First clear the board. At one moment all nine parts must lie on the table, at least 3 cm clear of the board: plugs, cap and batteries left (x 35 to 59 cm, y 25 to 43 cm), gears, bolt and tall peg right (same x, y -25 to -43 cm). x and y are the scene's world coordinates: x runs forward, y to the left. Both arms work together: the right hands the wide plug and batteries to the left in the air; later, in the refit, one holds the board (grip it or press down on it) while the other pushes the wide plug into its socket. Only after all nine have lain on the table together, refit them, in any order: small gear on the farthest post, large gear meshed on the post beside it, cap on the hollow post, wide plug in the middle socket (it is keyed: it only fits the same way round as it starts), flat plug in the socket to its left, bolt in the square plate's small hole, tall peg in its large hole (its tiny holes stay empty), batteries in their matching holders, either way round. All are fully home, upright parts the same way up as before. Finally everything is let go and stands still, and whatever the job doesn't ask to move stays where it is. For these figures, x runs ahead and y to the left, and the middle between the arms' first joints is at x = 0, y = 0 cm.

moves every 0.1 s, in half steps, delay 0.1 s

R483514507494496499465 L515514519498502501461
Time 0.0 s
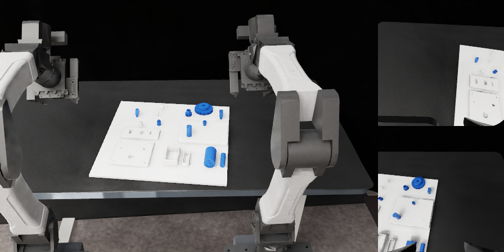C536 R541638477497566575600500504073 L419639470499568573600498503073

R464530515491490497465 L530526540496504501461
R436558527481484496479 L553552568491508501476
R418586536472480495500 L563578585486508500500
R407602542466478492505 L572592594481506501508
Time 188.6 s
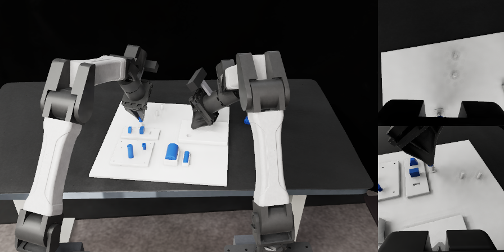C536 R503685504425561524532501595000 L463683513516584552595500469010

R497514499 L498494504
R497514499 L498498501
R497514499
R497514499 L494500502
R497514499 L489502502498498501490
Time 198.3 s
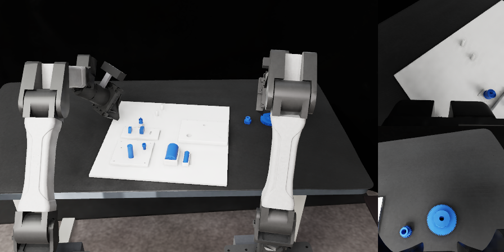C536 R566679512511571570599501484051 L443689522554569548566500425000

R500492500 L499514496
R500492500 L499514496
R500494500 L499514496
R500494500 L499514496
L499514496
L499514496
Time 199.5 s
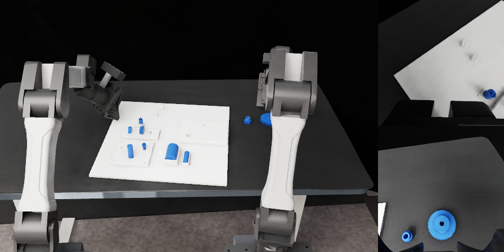C536 R567674515512567573599500484051 L443689522554569548566500425000

R511574541492502503500 L499512498
R509580535491502501500 L499512498
R509570528491502501500 L499512498
R508562519494500502500 L499512498
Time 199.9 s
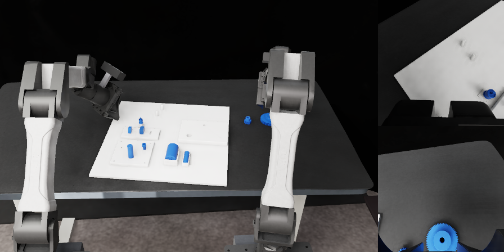C536 R568679522512567573599500484051 L443689522554569548566500425000

R506558513493500500500 L499512498
R506562505491502501500 L499512498
R504558502491502501500 L499512498
R503554501491502501500 L499512498
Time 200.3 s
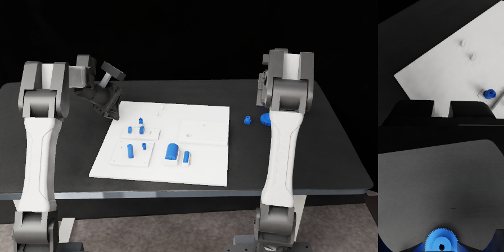C536 R568681524512568573599500484051 L443689522554569548566500425000

R503546501494500502500 L499512498
R504544502494500502500 L499512498
R503546501494500502500 L499512498
R503546501493502500500 L499512498
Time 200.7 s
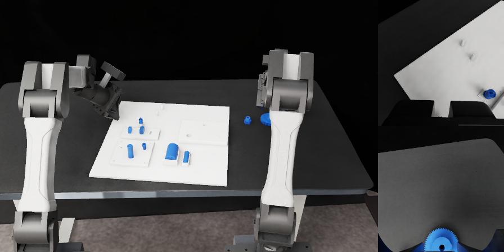C536 R568682524512568573599500484051 L443689522554569548566500425000

R502542496491502501500 L499512498
R501526497 L499512498
R503506501 L499512498
R503496501 L499512498
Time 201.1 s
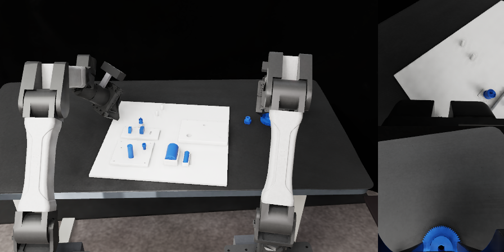C536 R569688524511570570599500484051 L443689522554569548566500425000

L499512498
L499512498
L499512498
R501500497500500500465 L497512499
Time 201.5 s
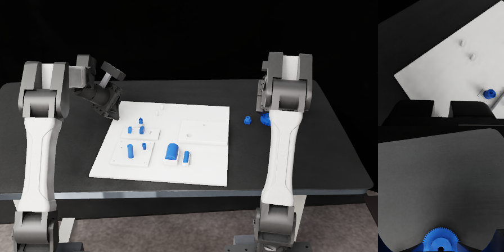C536 R569687524512570570599500483051 L443689522554569548566500425000

R499500498500500500465 L499512498
R499500498500500500478 L499512498
R499502498500500500487 L499512498
R499502498500500500487 L497512499
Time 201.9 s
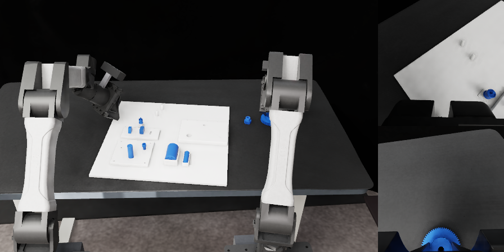C536 R569687524512570571599500483030 L443689522554569548566500425000

R499502498500500500487 L499512498
R498466501507500500490 L499512498
R497430507516498499490 L499512498
R482416510518496498490 L499512498
R466404511518492498490 L499512498
R432420510513486498490 L499512498
R402442506507480500490 L499512498
R354458510506472501490 L499512498
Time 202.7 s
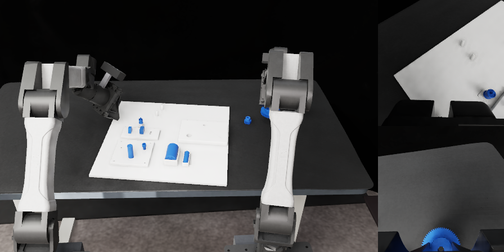C536 R567680525511567574599500485030 L443689522554569548566500425000

R328462514506466501490 L499512498
R320458514507466500490 L499512498
R326456515508466502490 L499512498
R331456519510468500490 L499512498
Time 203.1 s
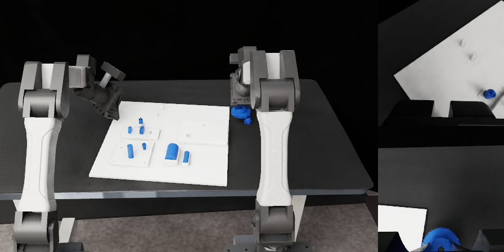C536 R540680525498568573600500503030 L443689522554569548566500425000

R333464518508468502490 L499512498
R330482514503468501490 L499512498
R329500508497468499490 L499512498
R332508506497468499490 L499514498
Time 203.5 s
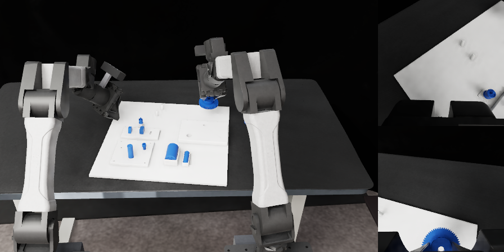C536 R513673528484565574598500521030 L443689522554569548566500425000

R335504506500468500490 L499512498
R352496507500472500490 L499512498
R364494506501474502490 L499512498
R384494504501476502490 L499512498
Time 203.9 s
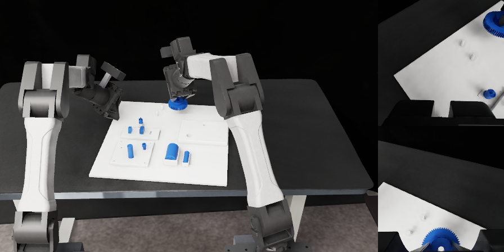C536 R489674529473567569593500536030 L443689522554569548566500425000

R399498501501478502490 L499512498
R430512497498484501490 L499512498
R453522496497488499490 L499512498
R470528491496490498490 L499512498
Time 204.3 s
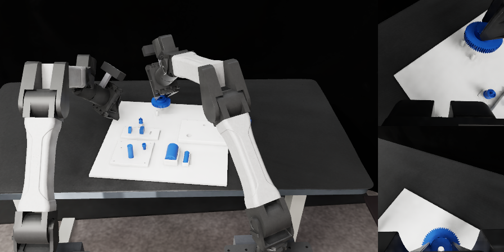C536 R477674531469567568591500542030 L443689522554569548566500425000

R476526493496492498490 L499512498
R478518493497492499490 L499512498
R477510494497492499490 L499512498
R477506494500492500490 L499512498
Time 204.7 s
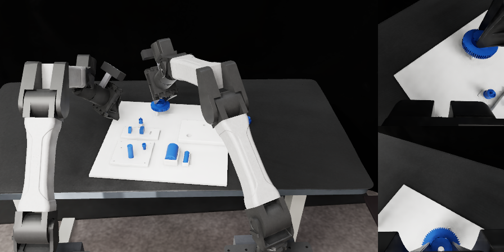C536 R476677530469568566591500542030 L443689522554569548566500425000

R477502494500492500490 L499512498
R477504494500492500490 L499512498
R477504494501492502490 L499512498
R478504493500492500490 L499512498
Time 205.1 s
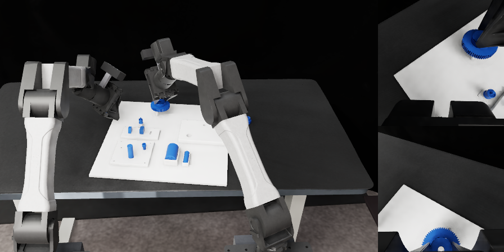C536 R476677531469569566591500542030 L443689522554569548566500425000

R481504494500492500490 L499512498
R488504496 L499512498
R494502499 L499512498
L499512498
